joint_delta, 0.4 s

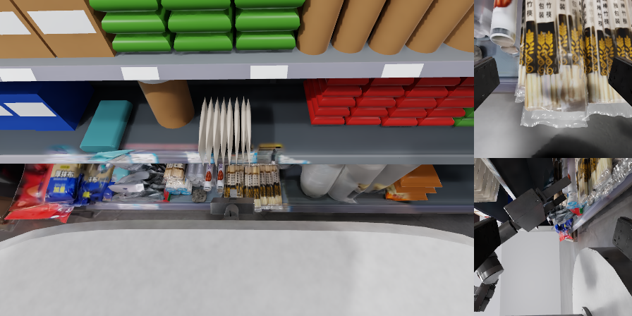R joints 107 -77 -78 16 105 96 -84, 260 -218 199, 50 87 -2, -2 -1 -100, 94. L joints -88 -109 149 -52 51 58 -83, 435 42 163, 58 0 -82, 0 -100 0, 90. Torso joints 28. Base. Camera 62 -1 1122, 52 3 -86, 2 -100 -3

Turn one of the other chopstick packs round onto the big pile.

R500500500500500500500499 L564567523253457618623504 B500500500
